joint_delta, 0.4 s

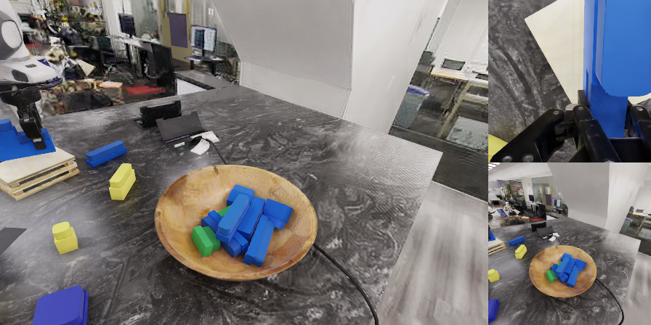R joints 17 34 32 -81 -19 110 76, 533 467 115, 1 1 -100, 43 90 1, 32. Camera 294 -272 460, 76 39 -52, 50 -86 10

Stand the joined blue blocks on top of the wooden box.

R513538497541487484463468
